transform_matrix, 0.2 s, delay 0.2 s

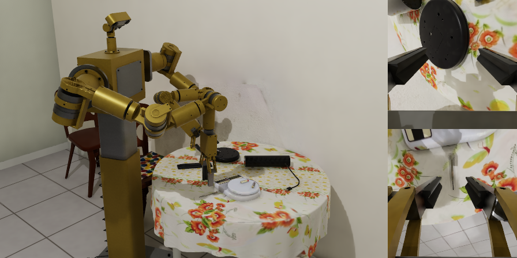R 468 -154 76, -1 1 -100, 68 -73 -1, 43. L 363 241 54, 57 27 -77, -72 -30 -63, 85. Camera 929 -1620 875, -32 88 -34, 94 34 0
right matrix: 0.734 0.679 -0.006 0.468 0.679 -0.734 0.006 -0.154 -0.001 -0.009 -1.000 0.076; gripper: 0.043
left matrix: 0.401 -0.715 0.572 0.363 -0.916 -0.296 0.272 0.241 -0.026 -0.633 -0.774 0.054; gripper: 0.085

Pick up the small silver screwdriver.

right matrix: 0.730 0.684 -0.003 0.470 0.684 -0.730 0.008 -0.151 0.003 -0.008 -1.000 0.079; gripper: 0.042
left matrix: 0.164 -0.954 0.251 0.408 -0.986 -0.148 0.080 0.256 -0.039 -0.261 -0.965 0.089
